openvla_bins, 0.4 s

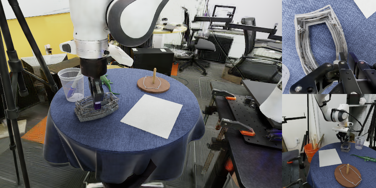R -146 34 550, -6 86 51, 39 49 -78, 14. Camera 378, 6 -85 -52

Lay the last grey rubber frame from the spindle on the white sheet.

140 90 124 129 120 123 39
